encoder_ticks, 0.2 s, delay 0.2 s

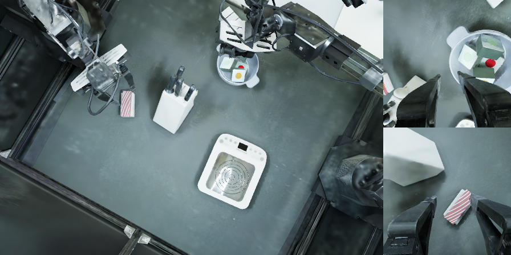R joints -22 -30 64 -2 14 4, 107 -199 114, 24 61 -76, 92 -39 -1, 44. L joints -20 21 0 17 53 35, -118 -18 111, 12 -35 -93, -41 84 -37, 20. Camera 148 22 784, -7 -4 -100, -47 88 0
1799,1707,2773,2030,2211,2090,44,1819,2283,2053,2245,2648,2445,20

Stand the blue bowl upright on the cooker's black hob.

1800,1715,2755,2024,2213,2090,43,1893,2396,1859,2064,2857,2638,19
